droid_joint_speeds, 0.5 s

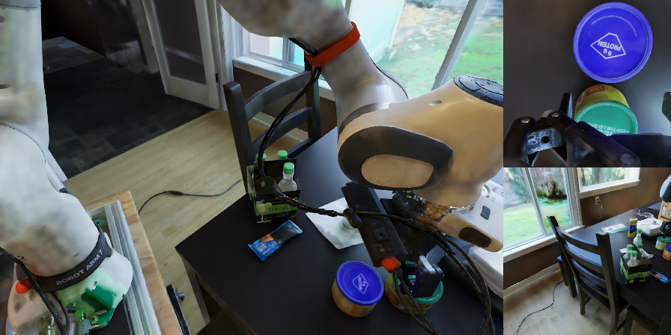R joints -6 24 -27 -122 17 143 -17, 485 -309 108, 0 0 -100, 47 88 0, 89. Camera 148 -402 575, 38 66 -65, 85 -52 -3

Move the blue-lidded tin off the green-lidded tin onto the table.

done
